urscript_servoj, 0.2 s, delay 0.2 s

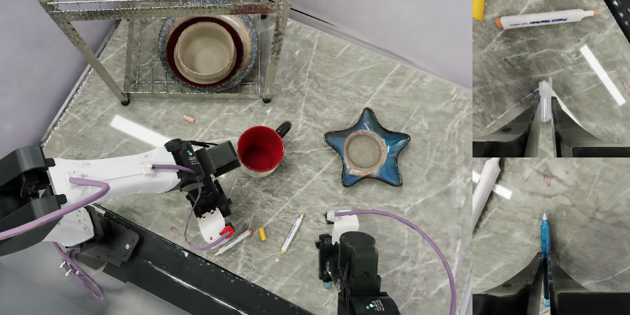R joints 25 66 24 -22 -3 -3, 185 -209 25, 38 23 -89, 51 -86 -1, 8. L joints -40 98 52 -42 37 86, 167 67 36, -37 -50 -78, -80 60 -1, 13. Camera 153 -3 777, 20 11 -97, 43 -90 -1
servoj([0.4425, 1.1603, 0.4113, -0.3809, -0.0438, -0.0591]) # right
rq_move(230) # right
servoj([-0.7008, 1.7078, 0.9101, -0.7332, 0.6537, 1.5019]) # left
rq_move(217) # left

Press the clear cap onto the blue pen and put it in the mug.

servoj([0.5382, 1.0895, 0.5130, -0.3912, -0.2651, -0.0426]) # right
rq_move(255) # right
servoj([-0.7670, 1.4324, 0.8926, -0.7995, 0.4064, 1.5220]) # left
rq_move(255) # left
